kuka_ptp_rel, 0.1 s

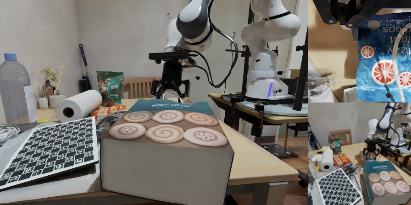R joints 24 27 -2 -125 64 162 85, 559 222 82, 20 36 -91, -85 53 2, 79. Camera 694 808 230, -14 -97 -21, -99 14 -1

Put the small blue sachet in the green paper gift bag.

PTP_REL {A1 -0.49, A2 0.96, A3 1.13, A4 1.05, A5 2.07, A6 0.58, A7 -1.86}
GRIP(38.5)
